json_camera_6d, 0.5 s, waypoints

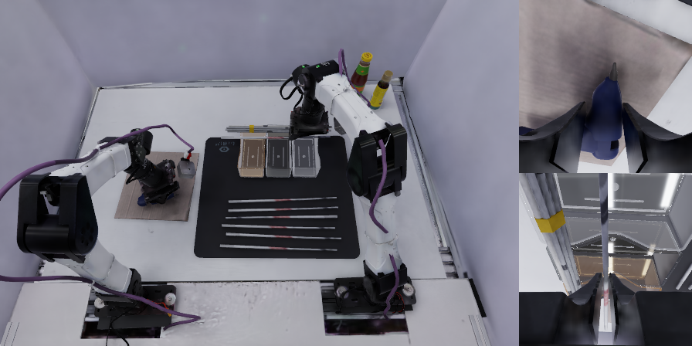R 101 -110 904, 0 44 90, -2 90 -44, 6. L -288 64 909, 31 42 85, 32 80 -51, 36. Camera 857, -2 -48 -88
{"right": {"position": [0.101, -0.110, 0.904], "rotation": [1.000, 0.016, -0.003, -0.016, 0.899, -0.438], "gripper": 0.006}, "left": {"position": [-0.288, 0.064, 0.909], "rotation": [0.895, -0.431, -0.116, 0.320, 0.801, -0.506], "gripper": 0.036}}

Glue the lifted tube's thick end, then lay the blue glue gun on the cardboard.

{"right": {"position": [0.103, -0.103, 0.910], "rotation": [1.000, 0.013, 0.006, -0.009, 0.883, -0.469], "gripper": 0.003}, "left": {"position": [-0.281, 0.063, 0.926], "rotation": [0.893, -0.414, -0.178, 0.287, 0.827, -0.483], "gripper": 0.000}}
